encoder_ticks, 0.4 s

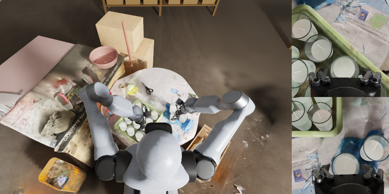R joints -124 -54 52 99 95 -18 -15, 475 -198 77, 19 28 -94, 83 -56 0, 82. L joints 125 72 -59 -112 -96 23 2, 368 52 72, 4 -21 -98, -99 -17 0, 82. Camera -136 38 1261, 57 0 -82, 0 -100 -1
636,1438,2636,3179,3128,1848,1881,82,3469,2872,1376,777,960,2307,2067,82

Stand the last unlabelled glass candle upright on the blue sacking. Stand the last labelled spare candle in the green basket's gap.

750,1468,2616,3227,3126,1798,1834,83,3358,2834,1370,728,952,2343,2129,83
